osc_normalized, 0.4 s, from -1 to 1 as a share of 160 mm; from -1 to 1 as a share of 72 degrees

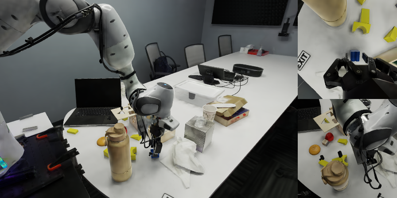R 538 -193 39, -12 6 -99, 53 85 -1, 60. Camera 124 -655 630, 57 69 -44, 76 -64 -1

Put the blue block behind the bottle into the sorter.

[-0.002, 0.000, 0.001, 0.003, -0.002, 0.001, 0.54]
